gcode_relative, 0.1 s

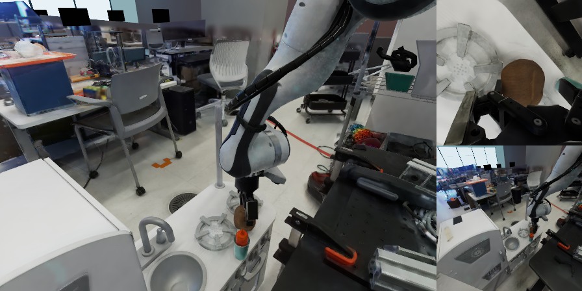R 557 -42 54, -12 10 -99, -73 66 16, 87. Camera 270 427 631, 57 -65 -49, -75 -66 0

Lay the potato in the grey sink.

G91 G1 X0.5 Y0.1 Z0.3 A0.0 B0.0 C0.0 S87.1
